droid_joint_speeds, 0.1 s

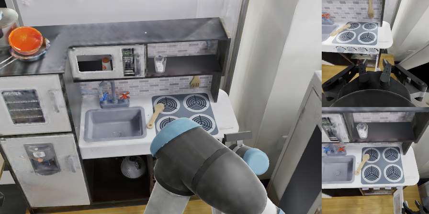R joints -233 -68 126 -177 -52 -48, 558 -262 300, 72 7 -69, 9 -100 0, 51. Camera -264 58 1354, 71 -6 -70, -7 -100 1

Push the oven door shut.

[-0.34, 1.04, -0.29, -0.51, 0.15, -0.40, 0.41]
